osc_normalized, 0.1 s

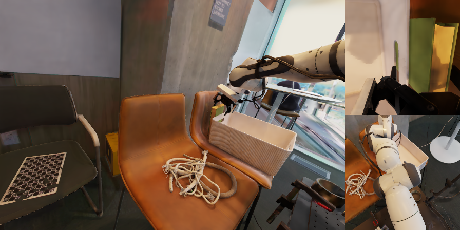R 836 -250 116, 31 -3 -95, 94 14 30, 85. Camera 393 546 398, 68 -62 -39, -61 -78 16

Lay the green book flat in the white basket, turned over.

[0.000, 0.000, 0.000, 0.000, 0.000, 0.000, -1.00]
